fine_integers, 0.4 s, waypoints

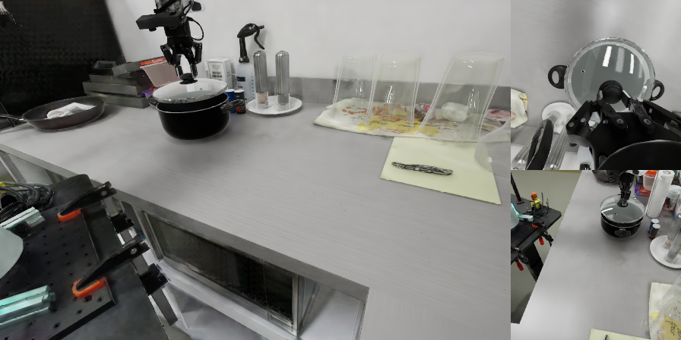R 557 350 188, 0 0 -100, -55 84 0, 46. Camera 192 -449 350, 51 67 -54, 76 -64 -8
55693,34996,18784,9012,-30079,14,4567

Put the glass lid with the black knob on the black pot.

55574,34941,18665,9038,-30029,-6,564
